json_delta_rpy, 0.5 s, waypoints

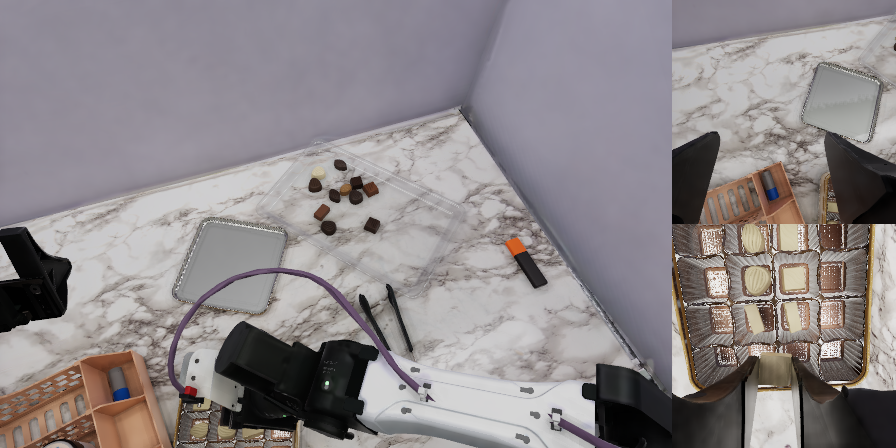R 255 55 106, 21 55 -80, 93 -36 0, 24. L 434 252 336, 89 -18 -42, -19 -98 1, 87. Camera 122 -9 765, 50 -18 -85, -33 -94 0

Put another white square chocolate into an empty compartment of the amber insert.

{"right": {"position": {"x": -19.0, "y": 1.0, "z": 0.7}, "rotation": {"roll": -0.9, "pitch": -0.2, "yaw": 2.5}, "grip": 0.14}}
